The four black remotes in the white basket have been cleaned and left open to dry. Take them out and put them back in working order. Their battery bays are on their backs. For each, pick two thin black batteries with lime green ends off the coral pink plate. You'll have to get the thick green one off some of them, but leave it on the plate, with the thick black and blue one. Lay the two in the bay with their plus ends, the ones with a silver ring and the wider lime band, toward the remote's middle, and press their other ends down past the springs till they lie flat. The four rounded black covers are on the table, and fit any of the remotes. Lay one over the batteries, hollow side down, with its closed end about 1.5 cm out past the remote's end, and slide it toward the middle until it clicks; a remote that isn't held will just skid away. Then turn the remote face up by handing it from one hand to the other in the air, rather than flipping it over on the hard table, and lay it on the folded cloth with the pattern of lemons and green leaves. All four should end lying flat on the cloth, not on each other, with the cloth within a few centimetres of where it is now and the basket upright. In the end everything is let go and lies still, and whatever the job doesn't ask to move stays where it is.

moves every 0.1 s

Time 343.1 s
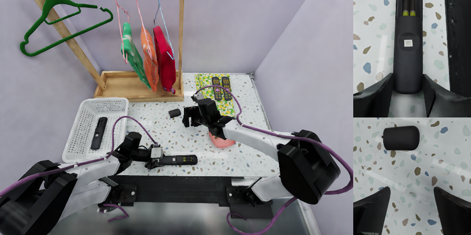C562 R512661335454565560588524541067 L482673282589546499504490401046

R472487515514464511500
R470482518516463512500
R468477520517463513500
R468475521518463514500
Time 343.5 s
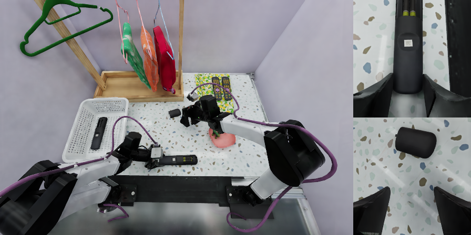C562 R507663339436560547572526564067 L482673282589546499504490401046

R470477518517463514500
R472480516517463514500
R474482514516463514500
R477484512516463513500
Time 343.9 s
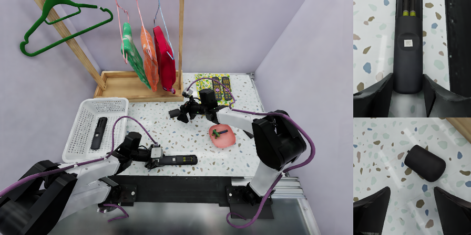C562 R500663345420551532549524584067 L482673282589546499504490401046

R479486509515463513500
R481488507514464513500
R483491504513464513500
R484493503512464512500
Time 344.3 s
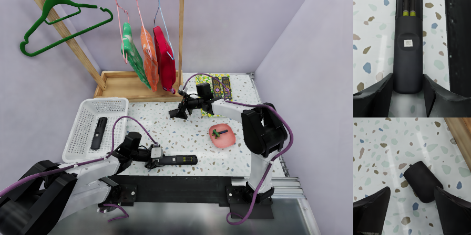C562 R495664350411545512522518596067 L482673282589546499504490401046

R486495501511464512500
R491493497508472511500
R496493493506476511500
R499493490504479510500
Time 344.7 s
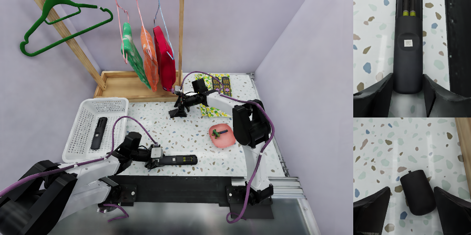C562 R491666351410542494499512599067 L482673282589546499504490401046

R496491496505480511500
R496492498505480511500
R499492495503485511500
R499493494502485511500
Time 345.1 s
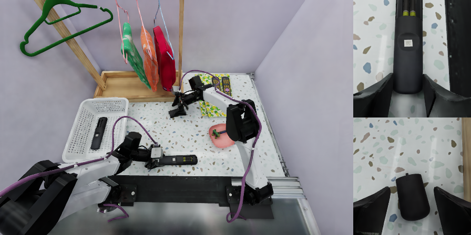C562 R490668353411542483485507599067 L482673282589546499504490401046

R500492494501485511500
R498489498502487511500
R499490497501487511500
R500492492499486511500
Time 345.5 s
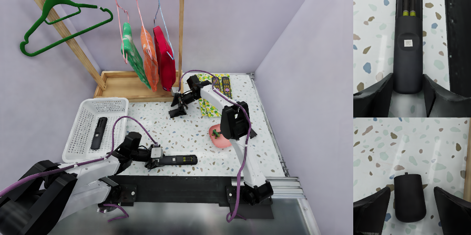C562 R488669354413542475473503596067 L482673282589546499504490401046

R499489495499489512500
R502490490497492511500
R505492485493495508500
R503487491495498509500
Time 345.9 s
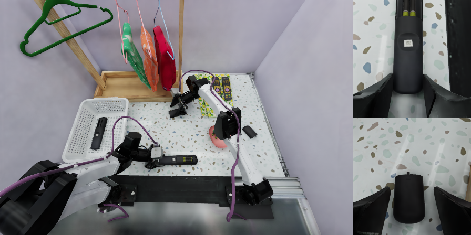C562 R489670353414541468466502594067 L482673282589546499504490401046

R500486497497499510500
R499486499498499510500
R498484501499499510500
R497480503500500509500
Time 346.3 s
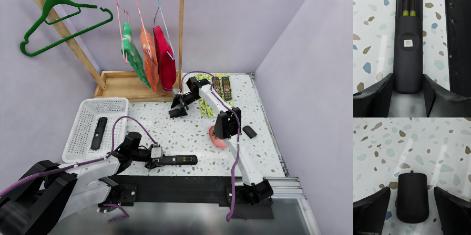C562 R489670352413537467466503594067 L482673282589546499504490401046

R496483502500500507500
R496490499499500505500
R497495499
R498498499
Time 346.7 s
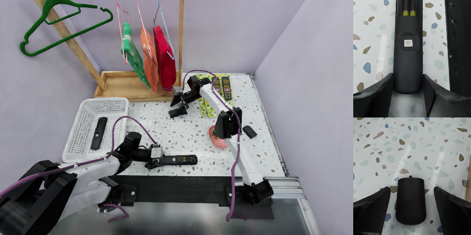C562 R489667352411532467465502594067 L482673282589546499504490401046

R499498500
hold
R499495501
R499493501
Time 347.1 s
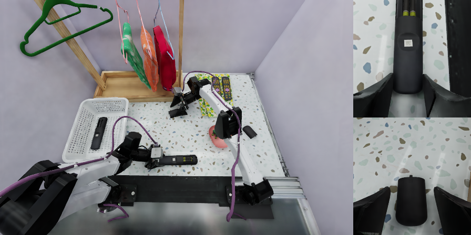C562 R489668352411532467465502594067 L482673282589546499504490401046

R499494501
R500496500
hold
R500503499
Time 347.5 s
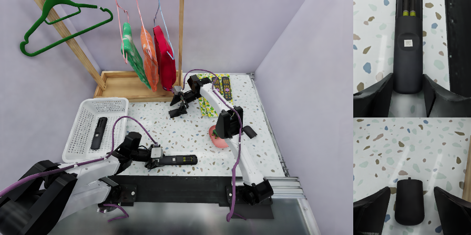C562 R488666353411532467465500594067 L482673282589546499504490401046

R501504499
R501504500
R501504500
R503509497500499498500
R505513495
R506513495
R505515497
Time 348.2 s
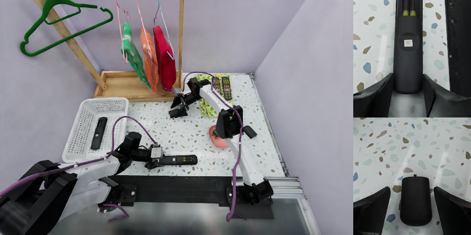C562 R489670350412532465465506594067 L482673282589546499504490401046

R502509503505499499500
R501504505506499500500
R501507505505499500500
R501510504505499500500
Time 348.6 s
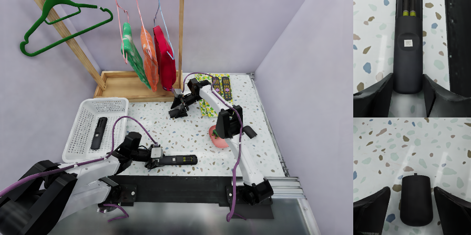C562 R489670350412532465465505594067 L482673282589546499504490401046

R501510504505500499500
R501513504504500499500
R501514504503500499500
R500506506505499500500
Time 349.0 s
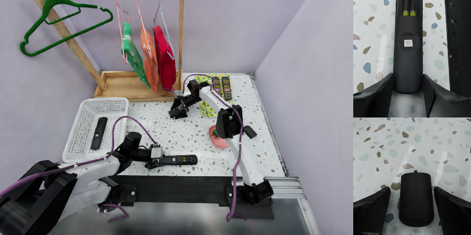C562 R489673350412532466465504594067 L482673282589546499504490401046

R501505505504499500500
R501506504503500499500
R502512501
R503515499
